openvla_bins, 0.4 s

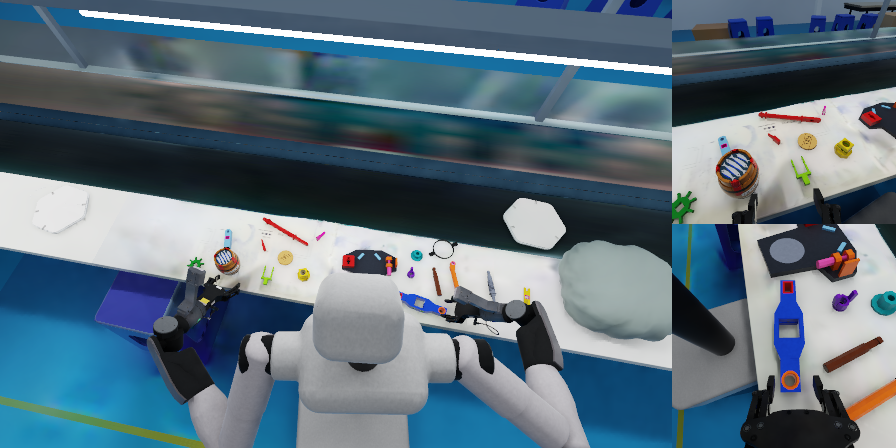R 386 294 1243, -58 14 80, 39 -82 42, 47. L -359 193 1178, 34 -39 86, 92 34 -21, 70. Camera 1297, -2 -47 -88

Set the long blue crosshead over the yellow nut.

127 129 129 126 127 125 166 128 128 128 128 128 128 255
